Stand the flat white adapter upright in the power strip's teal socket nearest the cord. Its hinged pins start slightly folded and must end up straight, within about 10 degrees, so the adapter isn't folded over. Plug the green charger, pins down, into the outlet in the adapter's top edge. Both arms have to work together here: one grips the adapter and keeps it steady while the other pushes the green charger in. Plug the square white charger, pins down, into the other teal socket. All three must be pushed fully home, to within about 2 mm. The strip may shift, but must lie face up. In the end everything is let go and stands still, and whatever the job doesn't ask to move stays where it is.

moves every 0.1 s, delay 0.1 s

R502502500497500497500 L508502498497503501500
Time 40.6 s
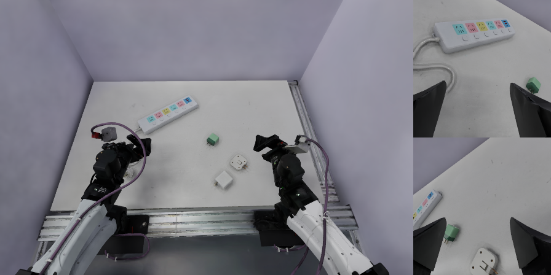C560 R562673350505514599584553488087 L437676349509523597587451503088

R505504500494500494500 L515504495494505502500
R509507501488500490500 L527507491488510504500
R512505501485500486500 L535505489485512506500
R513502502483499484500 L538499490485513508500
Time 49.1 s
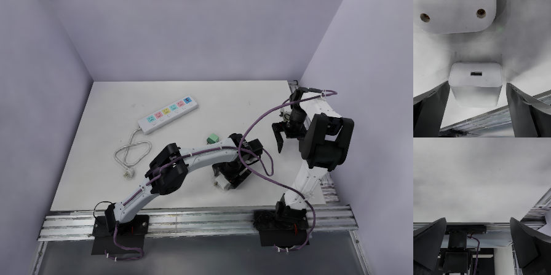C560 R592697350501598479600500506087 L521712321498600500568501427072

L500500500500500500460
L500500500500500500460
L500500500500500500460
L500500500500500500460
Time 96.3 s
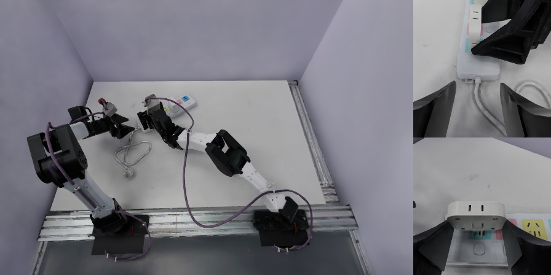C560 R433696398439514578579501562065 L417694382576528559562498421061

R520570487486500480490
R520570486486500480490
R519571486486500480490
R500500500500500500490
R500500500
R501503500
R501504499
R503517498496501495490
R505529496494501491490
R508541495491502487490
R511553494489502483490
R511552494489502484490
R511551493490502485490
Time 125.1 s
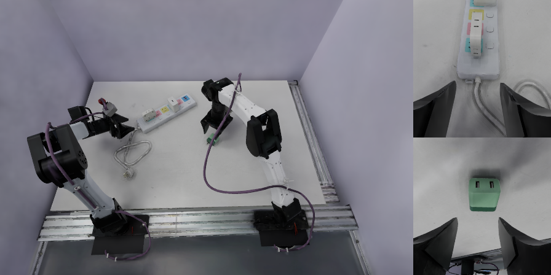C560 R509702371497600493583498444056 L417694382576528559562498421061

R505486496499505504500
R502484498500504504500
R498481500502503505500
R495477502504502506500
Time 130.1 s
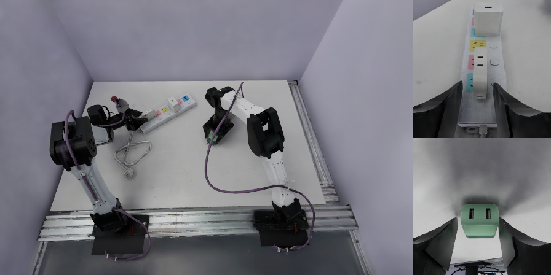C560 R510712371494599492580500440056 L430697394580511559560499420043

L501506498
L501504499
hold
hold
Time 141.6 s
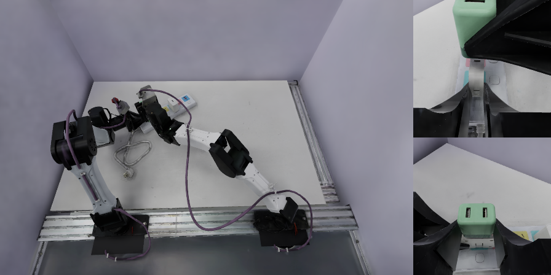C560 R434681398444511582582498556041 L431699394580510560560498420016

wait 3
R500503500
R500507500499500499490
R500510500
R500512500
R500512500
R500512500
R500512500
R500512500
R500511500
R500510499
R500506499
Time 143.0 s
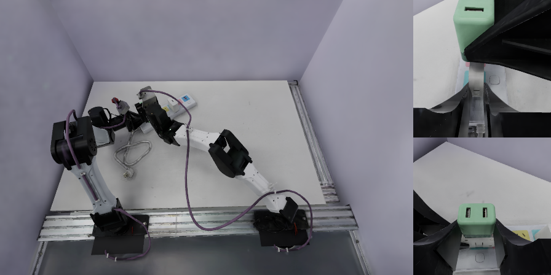C560 R434682398444511582583497556041 L431699394580510560560498420016

R501503499
R501502499
R501502499
hold
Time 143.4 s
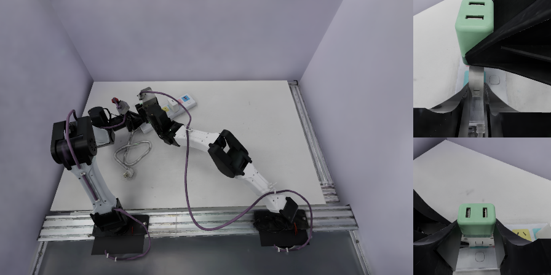C560 R434684398444512582583497556041 L431699394580510560560498420016

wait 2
R500503500
R501507500499500501490
R503523498497500497490
R505537496494500493490
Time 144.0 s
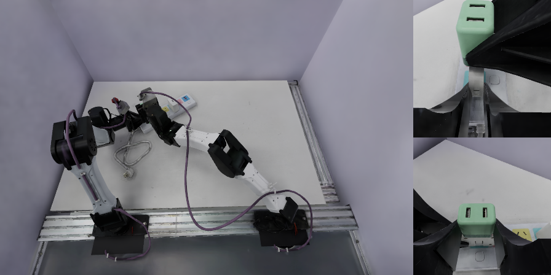C560 R434684398444511582583498556041 L431699394580510560560498420016

R507550495491500489490
R510563493489500485490
R510563493489500485490
R510561493489500485490
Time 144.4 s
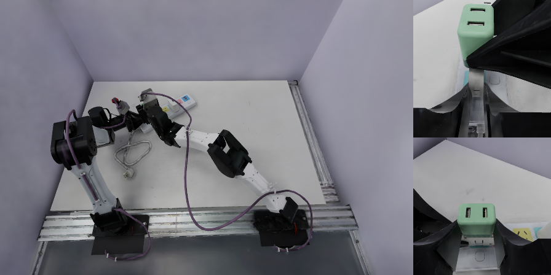C560 R434685398444511582583498556041 L431699394580510559560498420016

R509561493489500485490
R509561493489500485490
R509561493489500485490
R506546495491500489490
R503528497494499493490
R501511498497499497490
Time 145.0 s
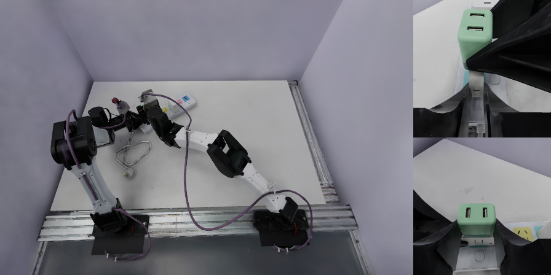C560 R434686398445511583583498556041 L431699394580511559560498420016

R499498499499499500490
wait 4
R499492500500499501539 L499500501500500501540
R498483500501499503539 L499499501500500501540
R498483500501499503537 L493497496500501501535
R497481500502499504500 L489491491
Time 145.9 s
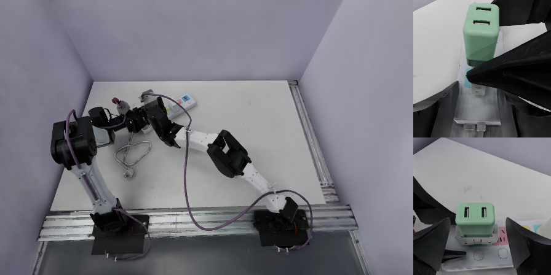C560 R435687398446512583584498555077 L430700394578512561562496421053

R500479493502498504500 L479483483502503502500
R505477487502499504500 L471475477503504502500
R505476487502499504500 L473476479503503502500
R508457482504499506500 L474475477504504500500
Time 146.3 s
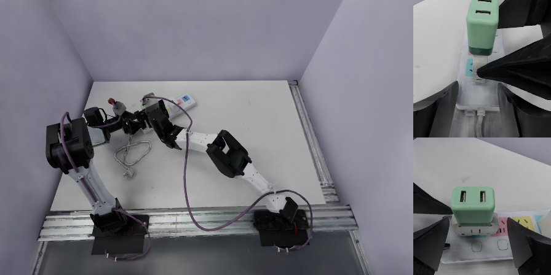C560 R436694396446518582583496555079 L425698390578515561562496422054

R509436478507499509500 L477476476503505498500
R511431480507499510500 L479477479504505497500
R509426481508500512500 L480474483505504497500
R509431485508501511500 L486473489507505498500
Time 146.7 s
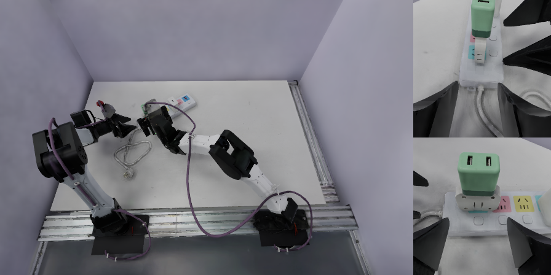C560 R440692388445521581582495557079 L417695384577516561563494422054

R511442486506502509500 L490475491506505498500
R511448488506502508500 L491476493506504498500
R508451492505502508500 L492477494506503498500
R507452494505502508500 L494479496507503498500
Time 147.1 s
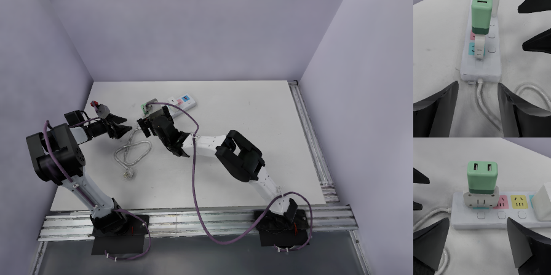C560 R443686383444520580581495558079 L415693381578516560562494422054

R506453496505502508500 L495479499507503498500
R507455496505502508500 L496480500507503498500
R506456495505502508500 L496480501507503498500
R506456495505502507500 L496480501507503498500
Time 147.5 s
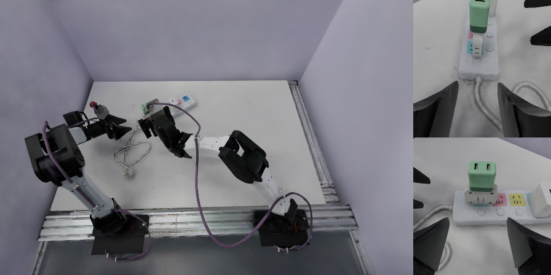C560 R445684381444519580581495558079 L414693380578516560562493421054

R505456495505502507500 L495480501507503498500
R504457497505502508500 L496481501507503499500
R504459500505502507500 L498486500505502499500
R504462502505502507500 L501493499502502499500
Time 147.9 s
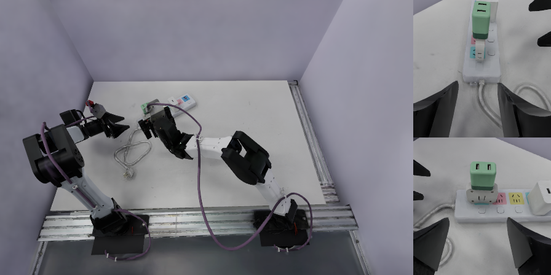C560 R445682379444519580581496558079 L413689381579512560560497420054

R503464502505502507500
R503464502505502507500 L501502500
R503463502505502507500 L500504500
R502465502505502507500 L500504501
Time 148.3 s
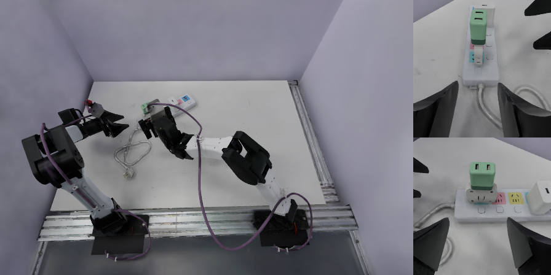C560 R446681379444518581582496557079 L413687381581510558559498419054

R501473502504501506500 L499504501
R500488502502501503500 L499503501
R499502501 L499503501
R499508501 L500504501
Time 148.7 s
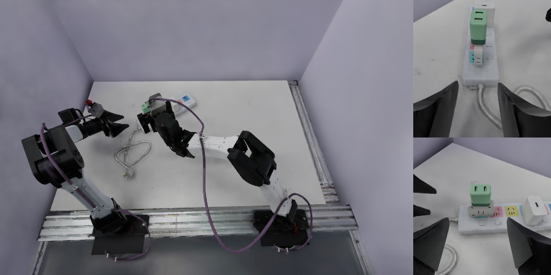C560 R446670379444510582583499556079 L413687381581510558559498419054

R499509501 L500504501
R499508500 L500504501
R499508500 L500504500
R499508500 L500504500
R499508500 L500504501
R499507500 L500504500
R499507500 L500503500
R499507500
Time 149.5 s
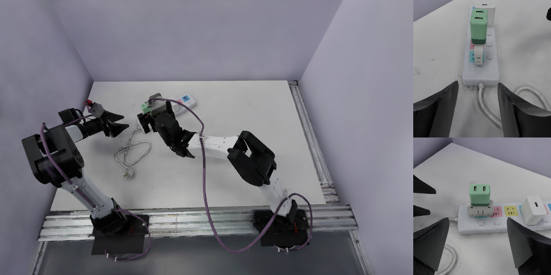C560 R446671379445511583583499556079 L413687381581510558559498419054

R499506500
R499503500
hold
R499498500
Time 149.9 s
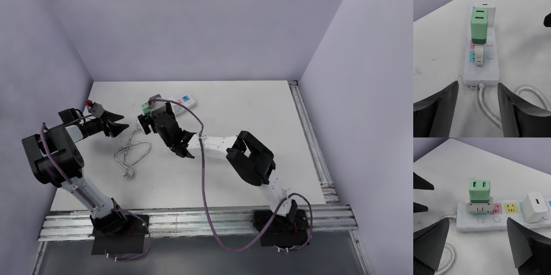C560 R446673379445513582583498556079 L413687381580510558559498419054

R499497500
R499497500
R499497500
R499497500
R499497500
R499498500
R499498500
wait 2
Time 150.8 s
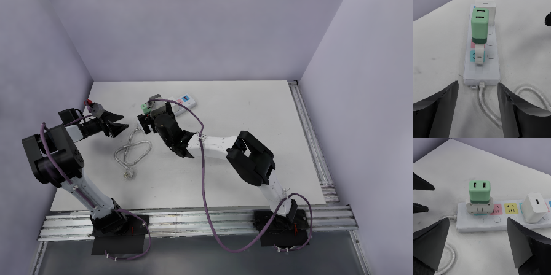C560 R446673379445512582583498556079 L413687381580511559559498419054

hold
hold
hold
hold
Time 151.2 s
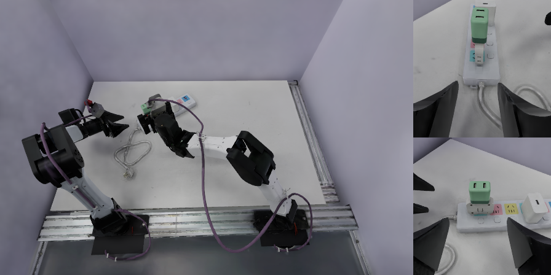C560 R446672379445512582583498556079 L413687381580511559559498419054

done
